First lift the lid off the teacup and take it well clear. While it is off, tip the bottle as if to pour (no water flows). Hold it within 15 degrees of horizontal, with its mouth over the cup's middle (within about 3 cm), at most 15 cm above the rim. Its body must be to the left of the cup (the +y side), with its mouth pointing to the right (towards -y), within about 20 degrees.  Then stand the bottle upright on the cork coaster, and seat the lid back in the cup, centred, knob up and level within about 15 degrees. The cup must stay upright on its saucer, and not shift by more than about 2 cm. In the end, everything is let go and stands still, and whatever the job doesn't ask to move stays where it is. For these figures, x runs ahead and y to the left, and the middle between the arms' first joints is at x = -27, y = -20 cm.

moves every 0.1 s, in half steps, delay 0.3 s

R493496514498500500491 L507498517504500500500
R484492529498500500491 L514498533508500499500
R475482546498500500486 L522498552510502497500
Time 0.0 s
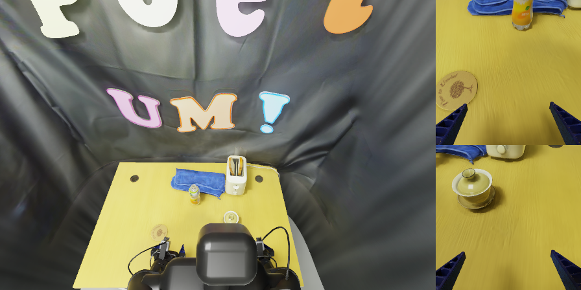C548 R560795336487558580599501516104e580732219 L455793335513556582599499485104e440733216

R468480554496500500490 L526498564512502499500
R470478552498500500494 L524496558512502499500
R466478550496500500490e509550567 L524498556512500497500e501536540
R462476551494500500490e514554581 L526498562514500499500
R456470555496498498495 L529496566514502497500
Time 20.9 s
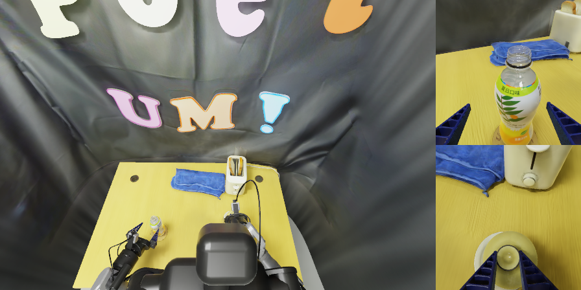C548 R536792375491571570599500513028e585756283 L424781353532522592594500467096e405725234

R492512497
R494508498
R498504496e508496505
Re510496507
hold
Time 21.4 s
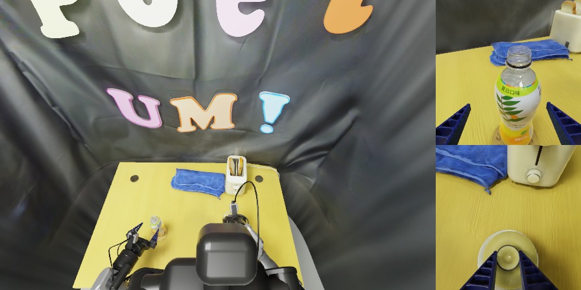C548 R534795375491571570599500513028e584756282 L424781353532522592594500467096e405725234

hold
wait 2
R498514498
R496526498
R498528496
R498522498
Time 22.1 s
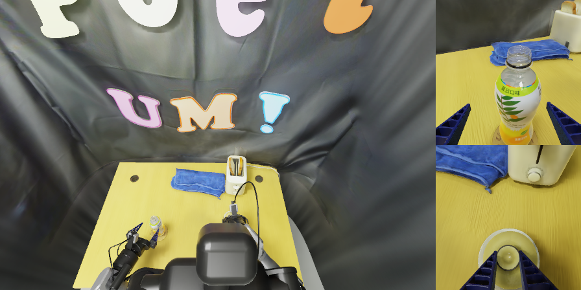C548 R534795375490571570599500514028e584756283 L424781353532522592594500467096e405725234

R500514500
R500506498
R500504498498500500523
R500504498498500500523
R500502500500500500515
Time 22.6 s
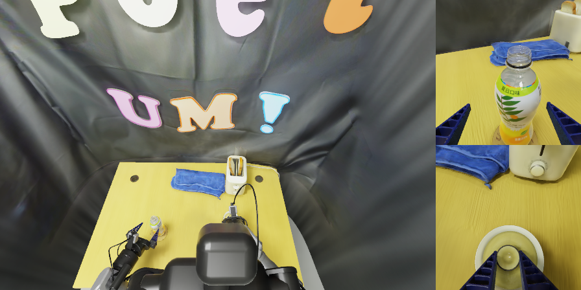C548 R533800375490570570599500514028e584756282 L424781353532522592594500467096e405725234

hold
hold
hold
hold
R501486488500500500506
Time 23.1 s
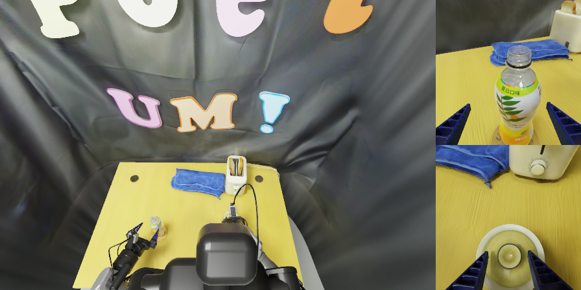C548 R533800374490571570599500514049e584756281 L424781353532522592594500467096e405725234

R504472478500500500506
R507450464500500500509
R508436450500500500506
R506426440502500500509
R507426434502500500506
R503456460
R499486490
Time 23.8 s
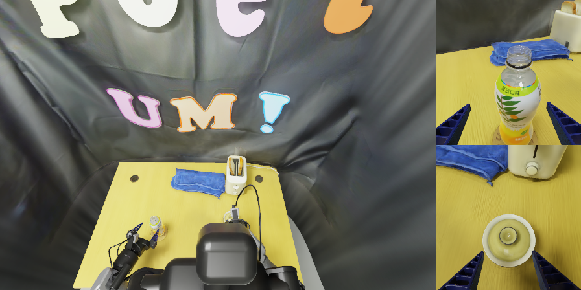C548 R535789365491571570599500513061e586756278 L424781353532522592594500467096e405725234

hold
hold
hold
hold
hold
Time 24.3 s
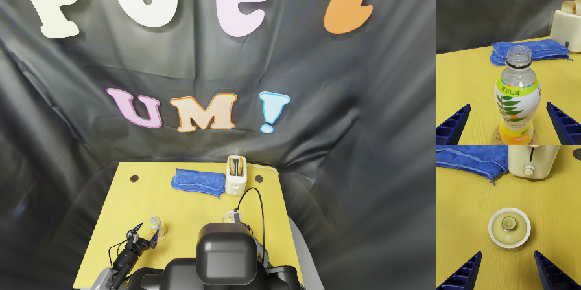C548 R535782359491571570599500513065e586756276 L424781353532522592594500467096e405725234

hold
hold
hold
hold
hold
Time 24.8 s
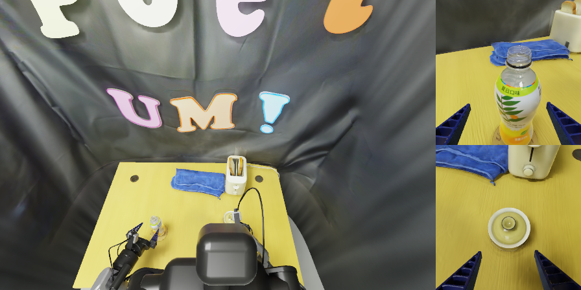C548 R535782359491571570599500513065e587756276 L424781353532522592594500467096e405725234

hold
hold
hold
hold
hold
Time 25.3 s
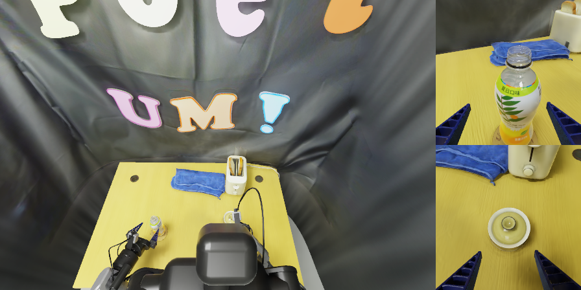C548 R535782359491571570599500513065e587756276 L424781353532522592594500467096e405725234

done
